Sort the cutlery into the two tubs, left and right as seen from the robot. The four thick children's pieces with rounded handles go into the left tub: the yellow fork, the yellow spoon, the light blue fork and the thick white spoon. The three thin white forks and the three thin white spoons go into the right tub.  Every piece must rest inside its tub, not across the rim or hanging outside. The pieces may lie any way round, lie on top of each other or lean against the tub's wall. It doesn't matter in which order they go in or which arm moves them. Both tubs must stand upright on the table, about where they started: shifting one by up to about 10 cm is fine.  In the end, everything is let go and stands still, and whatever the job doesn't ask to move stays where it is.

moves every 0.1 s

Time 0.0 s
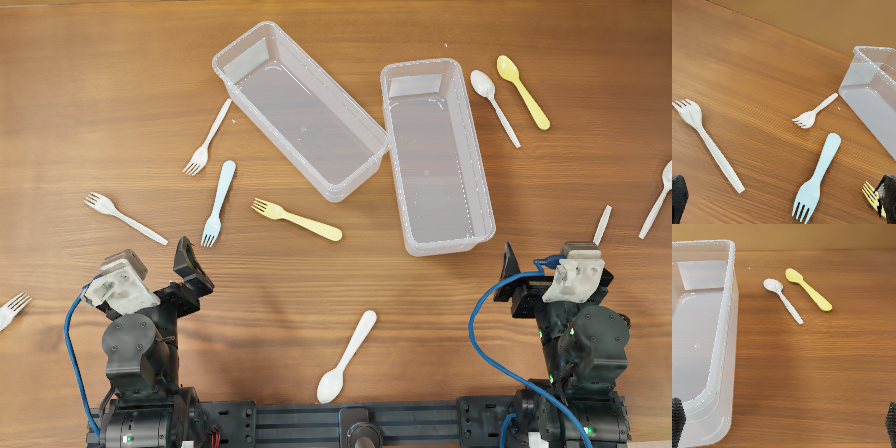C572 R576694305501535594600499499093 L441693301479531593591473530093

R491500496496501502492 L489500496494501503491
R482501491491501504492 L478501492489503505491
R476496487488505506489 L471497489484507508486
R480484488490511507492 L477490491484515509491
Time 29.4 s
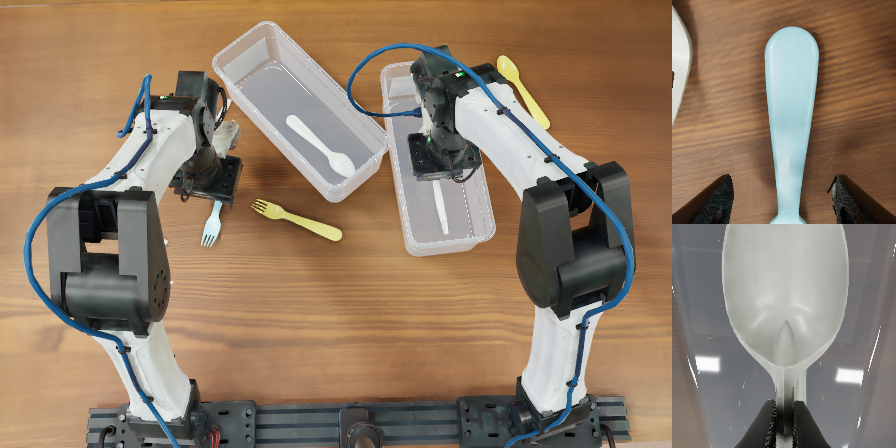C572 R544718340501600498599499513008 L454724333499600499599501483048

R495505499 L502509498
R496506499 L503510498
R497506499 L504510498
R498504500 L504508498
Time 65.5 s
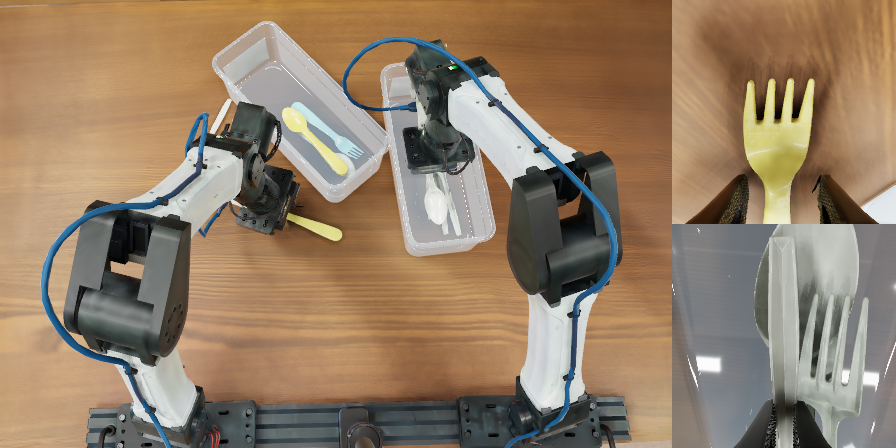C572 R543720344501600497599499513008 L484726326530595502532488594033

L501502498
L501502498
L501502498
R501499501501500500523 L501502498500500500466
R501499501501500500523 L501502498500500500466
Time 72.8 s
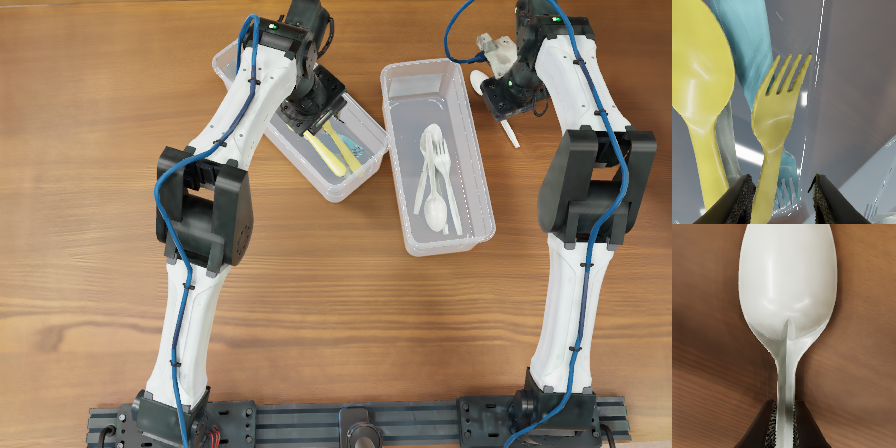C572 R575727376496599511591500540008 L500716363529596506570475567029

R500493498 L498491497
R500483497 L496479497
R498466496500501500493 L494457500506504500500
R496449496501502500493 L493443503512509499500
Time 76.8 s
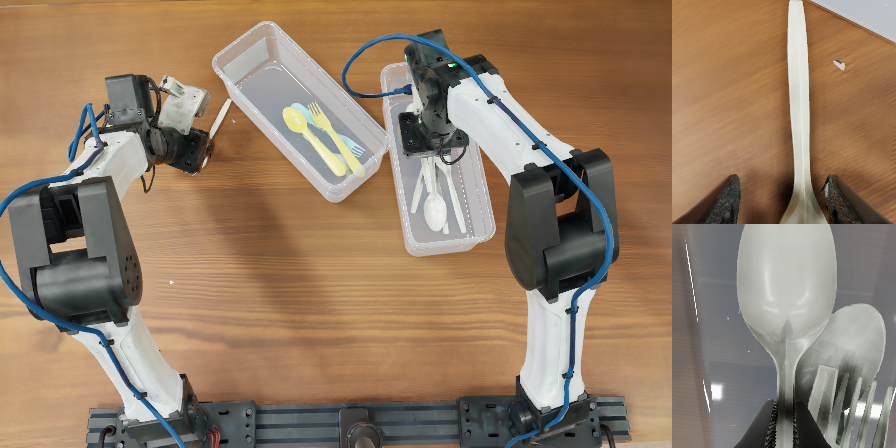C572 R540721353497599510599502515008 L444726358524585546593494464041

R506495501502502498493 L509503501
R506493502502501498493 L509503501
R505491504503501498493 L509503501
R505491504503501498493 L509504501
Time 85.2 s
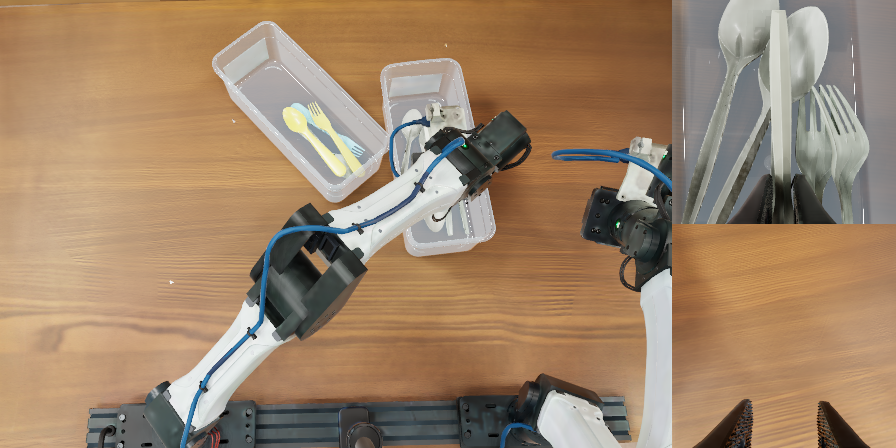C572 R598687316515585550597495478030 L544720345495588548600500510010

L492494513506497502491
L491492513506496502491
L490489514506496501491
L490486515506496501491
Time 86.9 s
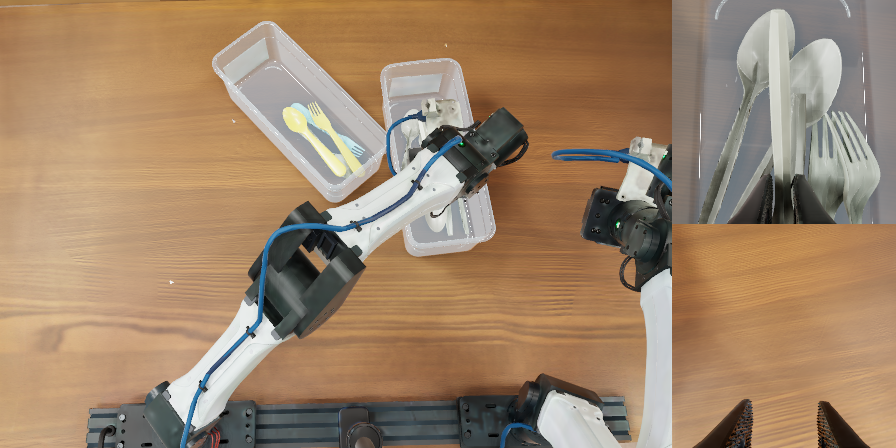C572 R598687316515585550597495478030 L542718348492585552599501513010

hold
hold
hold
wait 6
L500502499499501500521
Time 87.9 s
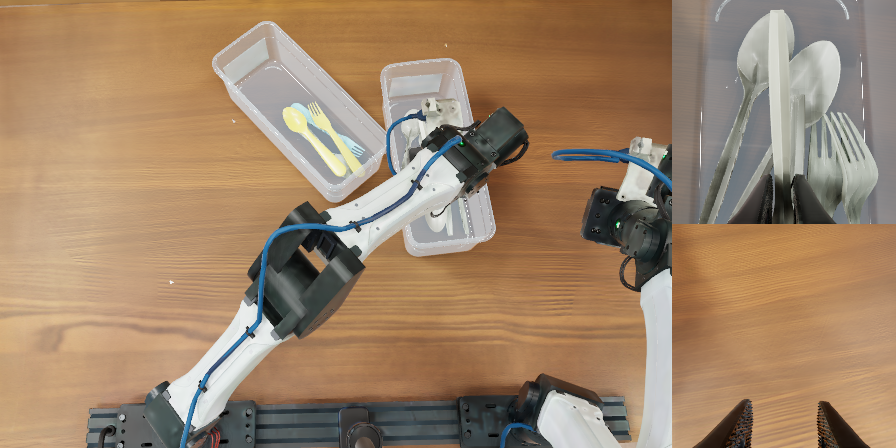C572 R598687316515585550597495478030 L542718348492585552599501513012

L500501499499501500521
L500502499499501500516
hold
hold
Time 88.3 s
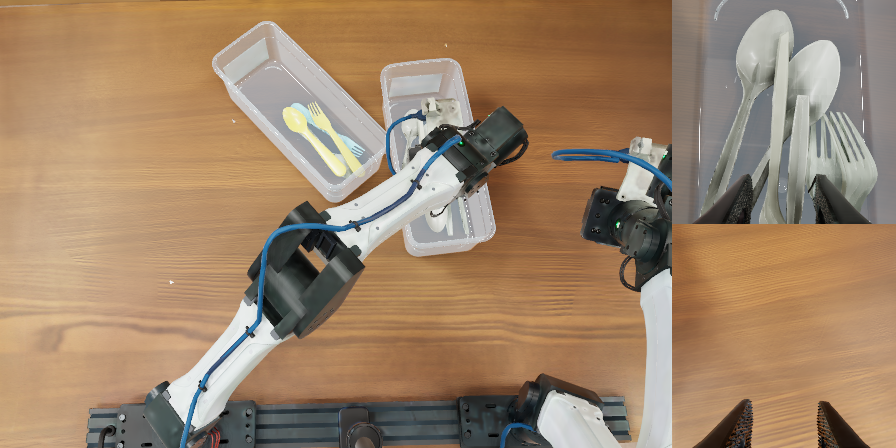C572 R598687316515585550597495478030 L542718348492585552599501513029

hold
L500491496
L500482492
L501464487
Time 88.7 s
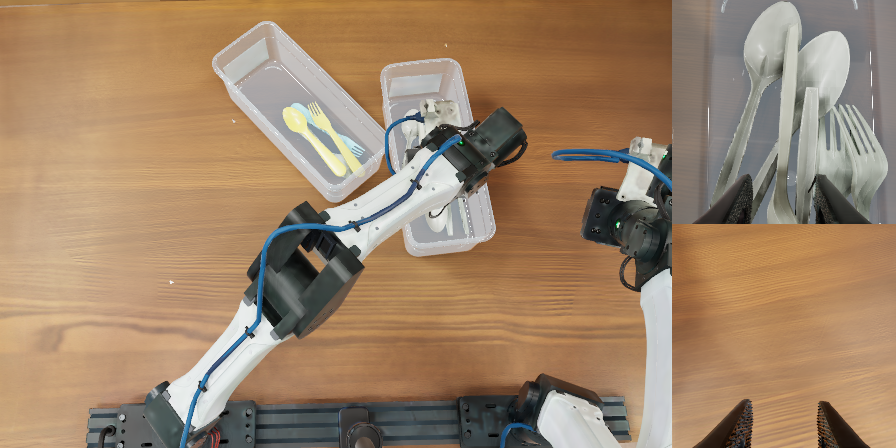C572 R598687316515585550597495478030 L540717346490586549599504513029

L505446485
L508432484504500496500
L510426480505500495500
L499434479505500496500
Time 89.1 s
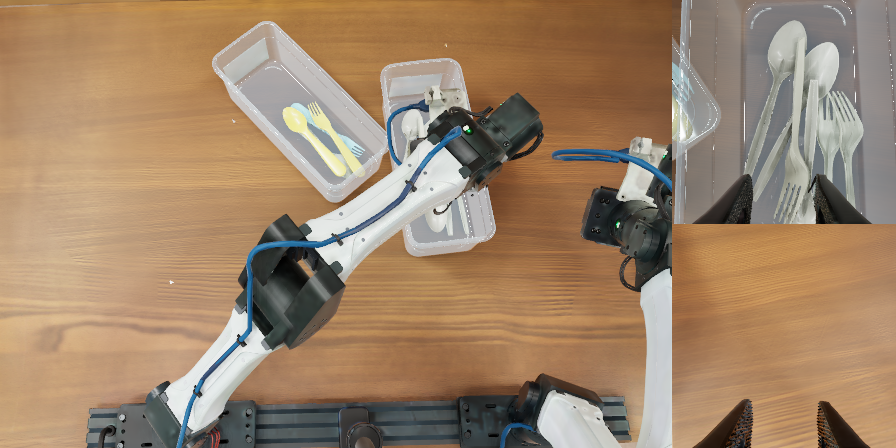C572 R598687316515585550597495478030 L540699341491587549599504512029

L487444481504499497500
L481464486503498499500
L482484490
L485500494
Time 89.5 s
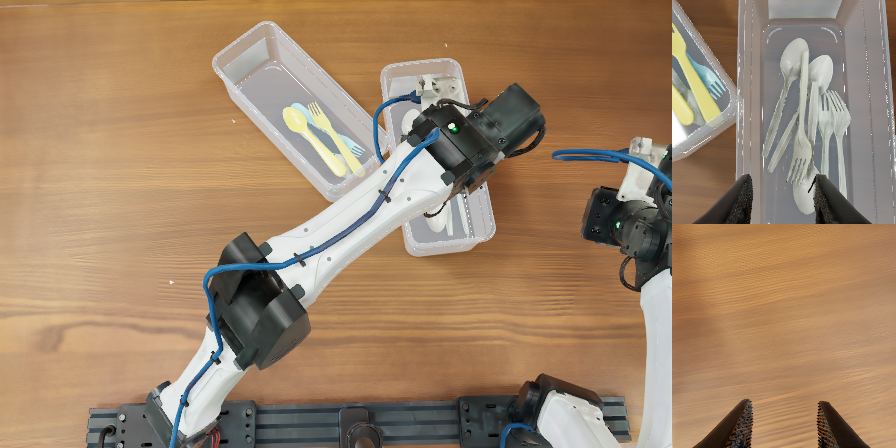C572 R598687316515585550597495478030 L536686336494586552599499512029

L488506497
L489503498
L489498499
L488495500
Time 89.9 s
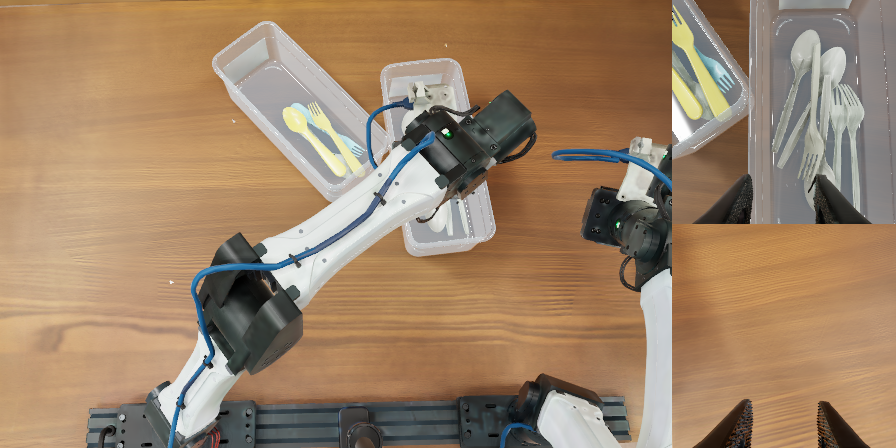C572 R598687316515585550597495478030 L533688335493586551599500513029

L489496500
L492498500
L495500500
L497500500
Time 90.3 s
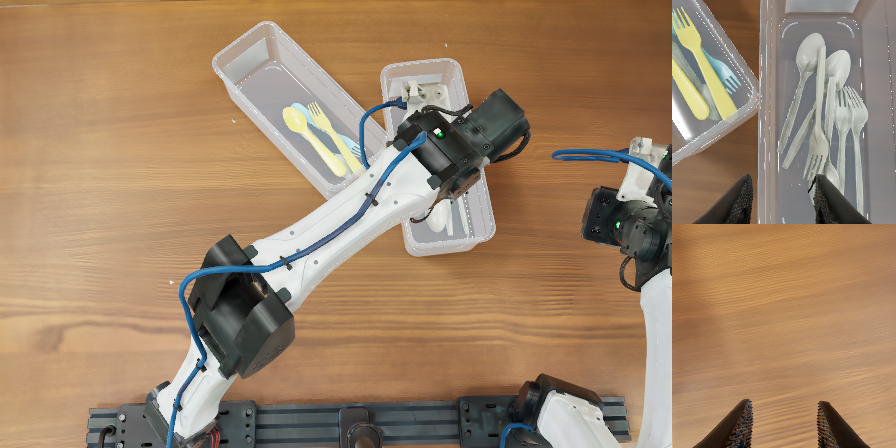C572 R598687316515585550597495478030 L532687335493586551599500513029

L497500500
L497500501
L498500501
L498499501
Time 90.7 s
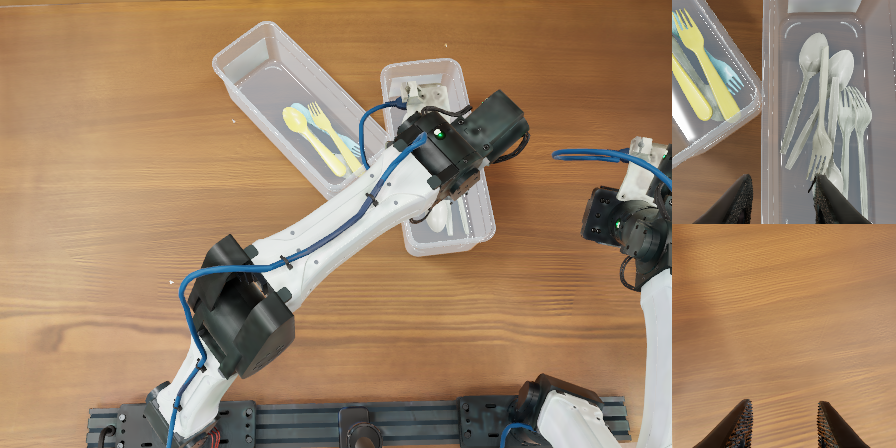C572 R598687317515585550597495478030 L531687335492585551599501513029

hold
hold
hold
hold
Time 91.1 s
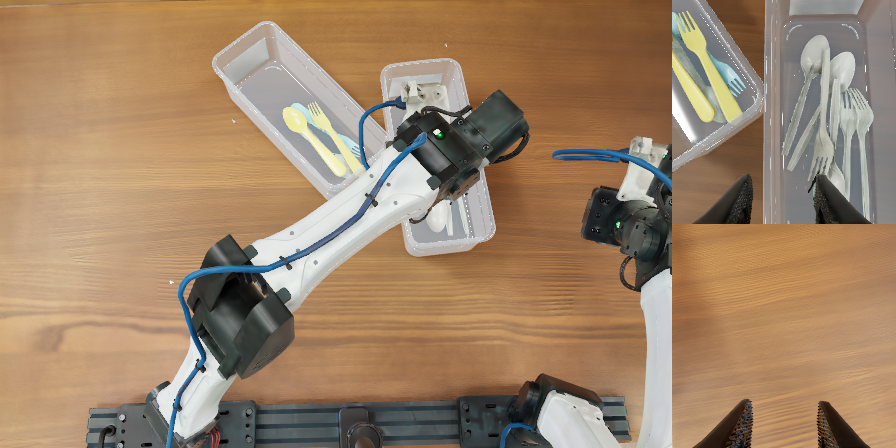C572 R598687317515585550597495478030 L531687335492585552599502513029

hold
hold
hold
hold
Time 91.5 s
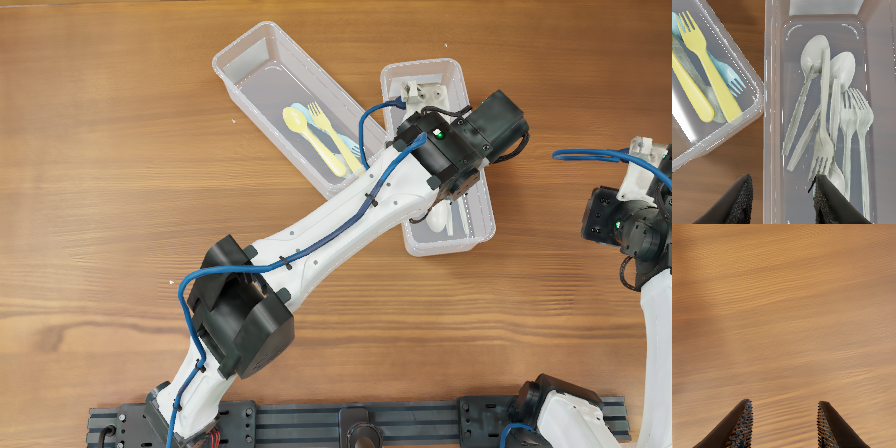C572 R598687317515585550597495478030 L531687335492585552599502513029

hold
hold
hold
hold
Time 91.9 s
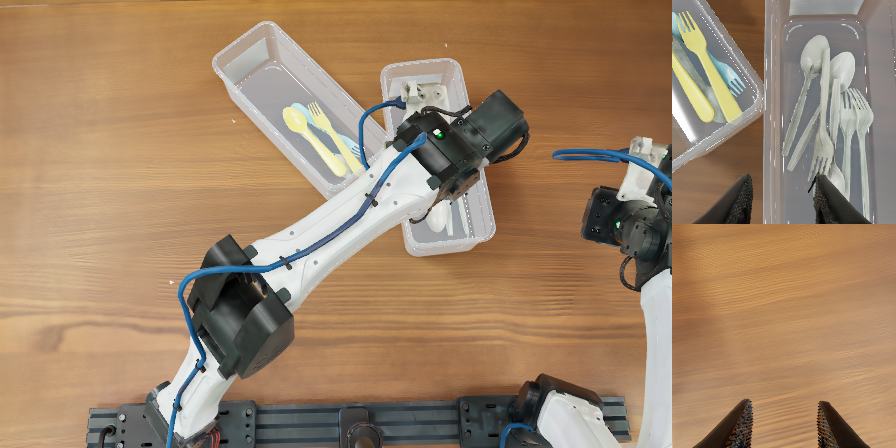C572 R598687317515585550597495478030 L531687335492585552599502513029

hold
hold
hold
hold
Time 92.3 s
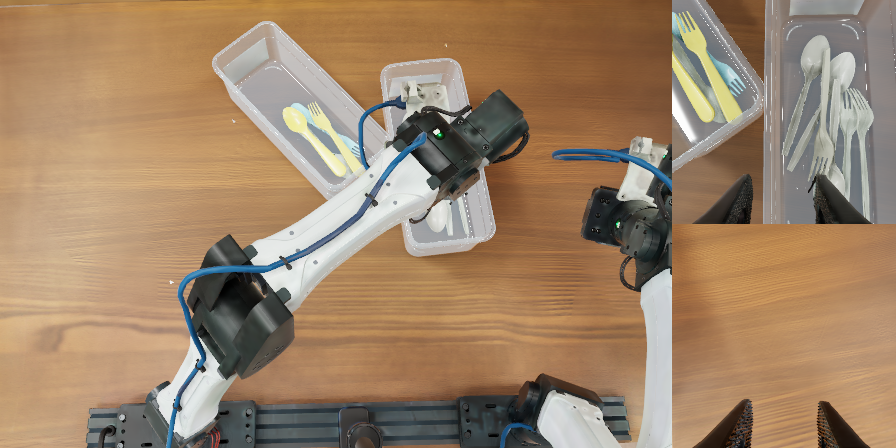C572 R598687317515585550597495478030 L531687335492585552599502513029

done
